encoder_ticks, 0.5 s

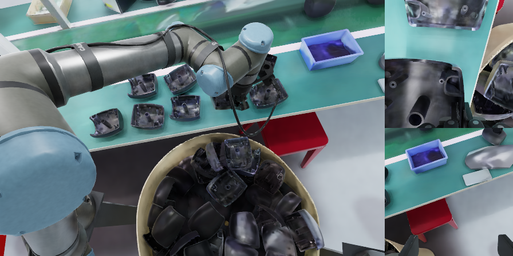R joints -72 -54 -110 -78 84 16, 373 -527 446, 51 3 -86, 1 -100 -4, 87. L joints -127 -122 -83 -68 93 21, 460 -17 93, -2 7 -100, -85 -53 -2, 8. Camera 76 -7 766, 37 16 -91, 19 -98 -10
1226,1437,794,1165,3004,2231,87,605,655,1100,1270,3111,2289,8

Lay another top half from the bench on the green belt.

1226,1437,794,1165,3004,2231,87,704,674,1129,1227,3118,2388,0
